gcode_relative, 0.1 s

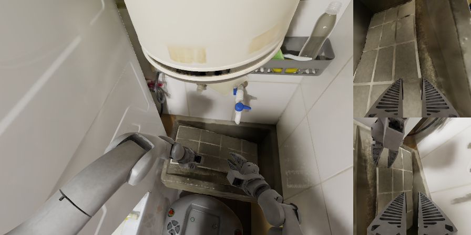R 540 -94 122, 67 46 -59, 72 -17 68, 29. L 535 87 -37, 23 -21 -95, -97 4 -24, 49. Camera 196 -46 978, 50 27 -83, 28 -95 -14

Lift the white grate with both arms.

T1 G91 G1 X0.0 Y0.0 Z0.0 A0.0 B0.0 C0.0 S30.3
T2 G91 G1 X0.8 Y-0.3 Z2.4 A0.0 B-0.1 C-0.2 S48.4
